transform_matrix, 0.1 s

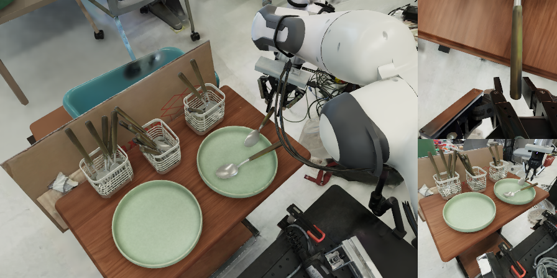R 607 -302 4, -16 31 -94, 93 36 -4, 30. Camera 236 252 822, 42 -35 -84, -64 -77 0
matrix: -0.322 0.933 -0.160 0.607 0.882 0.357 0.309 -0.302 0.345 -0.041 -0.938 0.004; gripper: 0.030

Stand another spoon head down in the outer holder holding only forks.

matrix: -0.343 0.930 -0.128 0.610 0.875 0.366 0.317 -0.299 0.342 -0.003 -0.940 0.000
